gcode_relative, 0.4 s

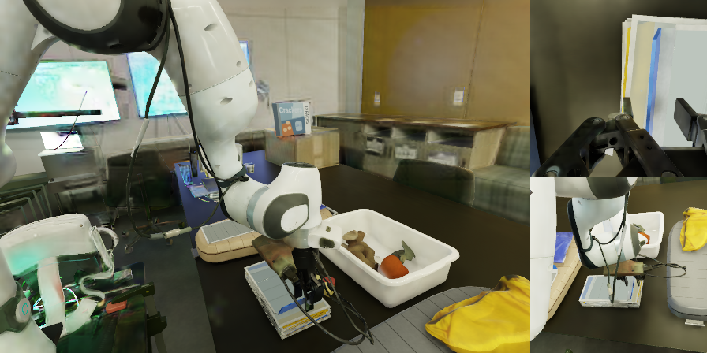R 556 9 61, 0 0 -100, -5 100 0, 45. Camera 299 -452 546, 34 89 -29, 92 -38 -7

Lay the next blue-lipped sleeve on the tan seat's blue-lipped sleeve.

G91 G1 X1.2 Y-0.1 Z-1.9 A0.0 B0.0 C0.2 S5.5
